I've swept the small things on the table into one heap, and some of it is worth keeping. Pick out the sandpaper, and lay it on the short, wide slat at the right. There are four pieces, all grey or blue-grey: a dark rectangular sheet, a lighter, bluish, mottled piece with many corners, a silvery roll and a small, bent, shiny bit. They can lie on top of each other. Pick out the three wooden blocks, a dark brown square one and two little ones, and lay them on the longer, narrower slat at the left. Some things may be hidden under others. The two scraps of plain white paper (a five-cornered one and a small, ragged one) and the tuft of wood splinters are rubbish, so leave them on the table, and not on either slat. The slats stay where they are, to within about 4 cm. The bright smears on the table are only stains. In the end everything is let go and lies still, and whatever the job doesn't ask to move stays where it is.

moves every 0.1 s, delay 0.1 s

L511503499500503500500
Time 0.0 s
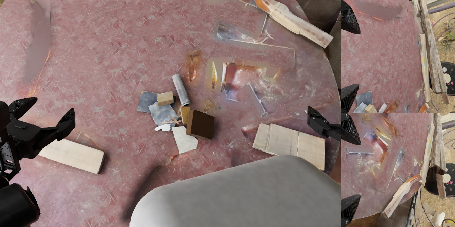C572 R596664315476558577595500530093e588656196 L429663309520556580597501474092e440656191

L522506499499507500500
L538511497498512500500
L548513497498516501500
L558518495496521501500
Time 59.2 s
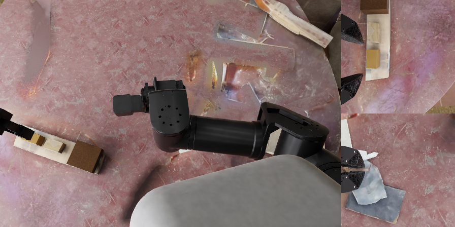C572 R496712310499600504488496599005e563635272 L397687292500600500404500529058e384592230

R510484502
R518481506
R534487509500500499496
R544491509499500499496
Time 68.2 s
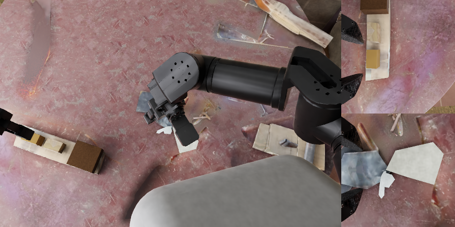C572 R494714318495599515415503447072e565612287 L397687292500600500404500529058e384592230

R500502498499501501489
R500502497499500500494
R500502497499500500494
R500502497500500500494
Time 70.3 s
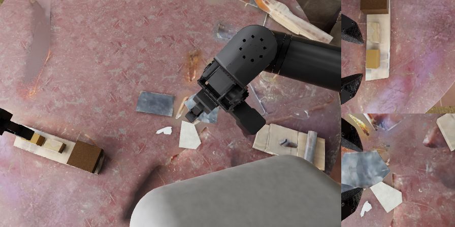C572 R526694315491599512432502427071e597602285 L397687292500600500404500529058e384592230

R560498477500485501490
R558498477500485501490
R558498477500486501490
R558498477500486501490
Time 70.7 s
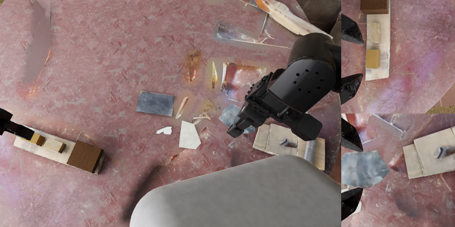C572 R551695306488599508450501414071e618600273 L397687292500600500404500529058e384592230

R559500476500486500490
R559502475500487500490
R549510478500490500490
R541519481500492499490
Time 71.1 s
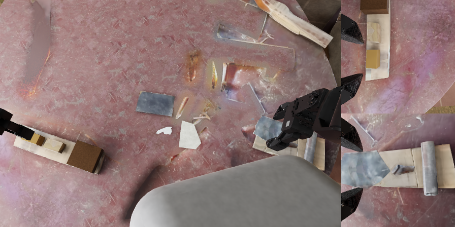C572 R575696299486599506467501406071e635595256 L397687292500600500404500529058e384592230

R522523487499495500490
R510523493499498500490
R502518499
R500514499
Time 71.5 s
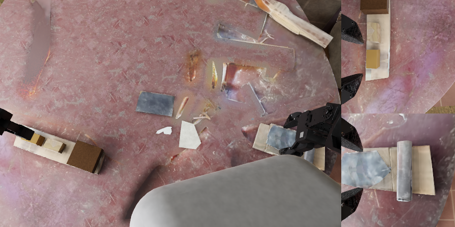C572 R583703295486599504473500404071e640594248 L397687292500600500404500529058e384592230

R499507501
R499503501
R499500502
hold
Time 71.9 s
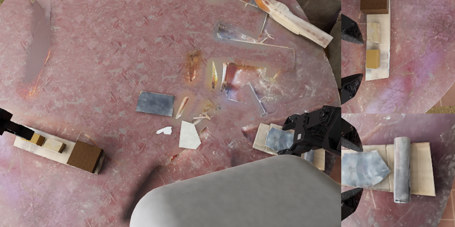C572 R584707295486599504473500404071e639595249 L397687292500600500404500529058e384592230

hold
R499499501501500500516
R500499501501500500516
R499500500500500500512
R500500500500500500506
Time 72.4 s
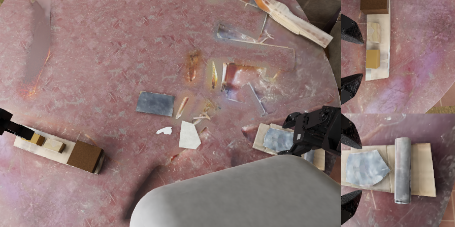C572 R583707295486599505473501404082e639595249 L397687292500600500404500529058e384592230

hold
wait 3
R500487500
R499475501
R480468510501499501500
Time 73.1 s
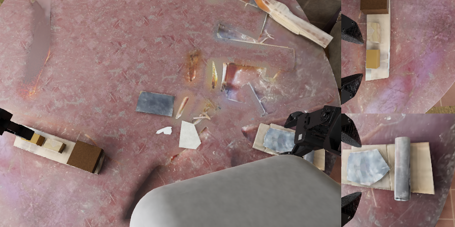C572 R584704294486599504473500404085e639595249 L397687292500600500404500529058e384592230

R462467516
R443477524502497502500
R435488528503497503500
R433496526501497503500
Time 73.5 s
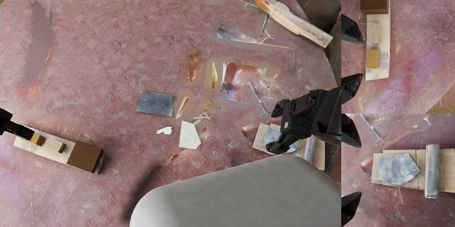C572 R567694300484599504475500403085e632594260 L397687292500600500404500529058e384592230

R433498525501497503500
R433499526501497503500
R434500524500497503500
R434500524501497503500
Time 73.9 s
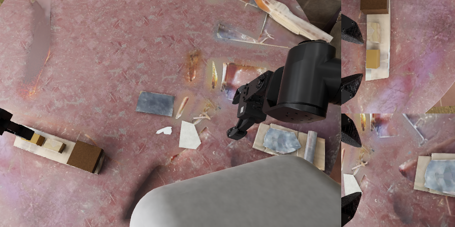C572 R540693309480598505479500402085e614599277 L397687292500600500404500529058e384592230

R434500524501498503500
R433500524501498503500
R434500524501497502500
R436505523501497502500e438495516
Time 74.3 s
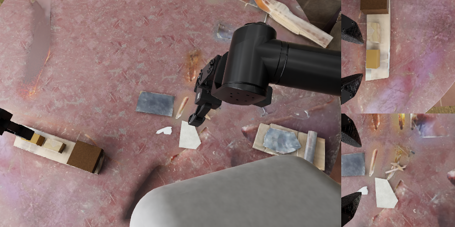C572 R512693318475597505483500402085e591601287 L397687292500600500404500529058e384592230

R437511523500498502500
R456527518500499501500
R470540514501499501500
R490542504
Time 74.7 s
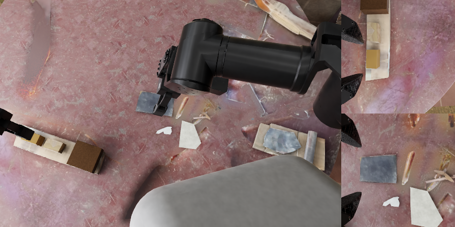C572 R489700325471596505486501401085e569602290 L397687292500600500404500529058e384592230

R498534498
R501518499
R501507498
hold
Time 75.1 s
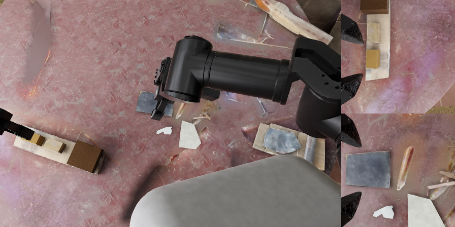C572 R487711326472596504486500401085e564608288 L397687292500600500404500529058e384592230

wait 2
R500502500
R500504500
R501506499
R500505498
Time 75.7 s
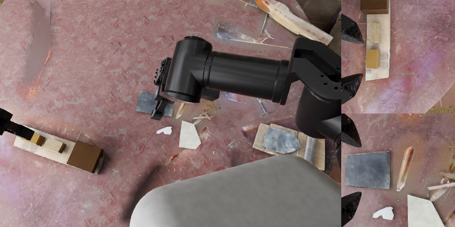C572 R487711326472596505486501401085e564608288 L397687292500600500404500529058e384592230

R501505499
R500505499
R501506499
R500504499
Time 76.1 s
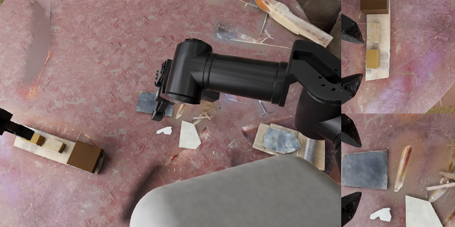C572 R488713326472596505486501401085e564609288 L397687292500600500404500529058e384592230

R501503499
R500503499e501507497
R500504499e500508497
R498504497
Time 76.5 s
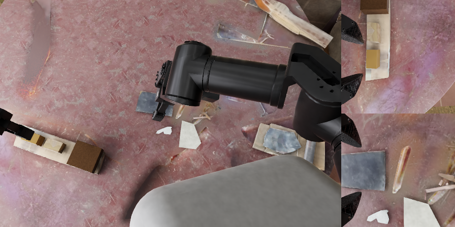C572 R488715326472596505486501401085e564611287 L397687292500600500404500529058e384592230

R500503500
R500503500
R499503499
R500504499
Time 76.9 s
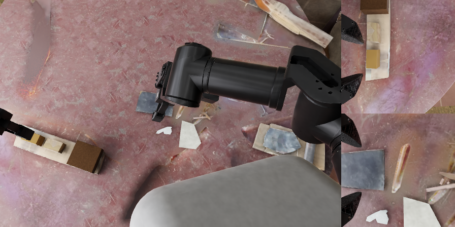C572 R488716326472596504486500401085e564612287 L397687292500600500404500529058e384592230

R500503500
R500500500
hold
hold
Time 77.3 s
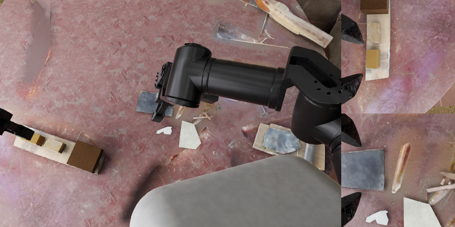C572 R487716326471596504486500401086e564612286 L397687292500600500404500529058e384592230

hold
R501498500500500500494
R501497500500500500494
R501497501500500500489
R501498501500500500489
R501499501500500500489
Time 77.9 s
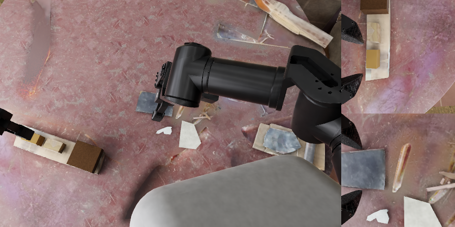C572 R487715326472596504486500401078e564612287 L397687292500600500404500529058e384592230

R501501500500500500489
R502502500500501500489
R502502500500501500489
R502502500500500500494
